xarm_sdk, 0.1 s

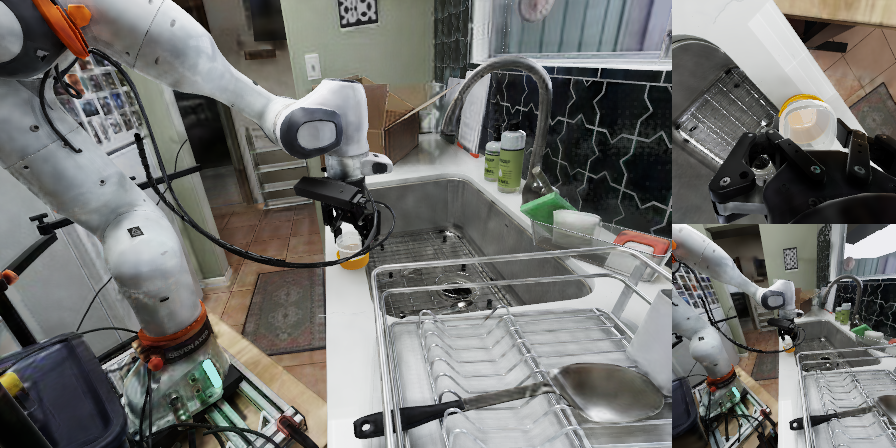R 350 -171 293, -3 4 -100, -5 100 4, 73. Camera -129 -634 676, 62 65 -44, 67 -73 -13
arm.set_servo_cartesian([349.9, -170.5, 293.3, 177.5, -1.5, -177.2])
arm.set_gripper_position(700)

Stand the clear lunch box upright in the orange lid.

arm.set_servo_cartesian([352.8, -170.3, 292.3, 177.5, -0.6, -177.1])
arm.set_gripper_position(388)
